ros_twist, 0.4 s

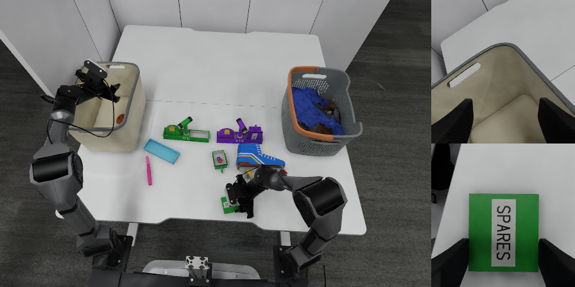R 199 -116 21, -9 34 -94, 97 25 0, 64. L 551 387 281, 84 -18 -51, -40 -84 -37, 58. Camera -98 -29 973, 51 1 -86, 5 -100 2

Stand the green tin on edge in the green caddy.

right_twist: {linear: {x: 0.001, y: -0.110, z: 0.082}, angular: {x: -0.07, y: 0.06, z: -0.70}}
right_gripper: {position: 0.053}
left_twist: {linear: {x: -0.107, y: -0.206, z: -0.053}, angular: {x: 0.60, y: 0.30, z: -0.67}}
left_gripper: {position: 0.030}
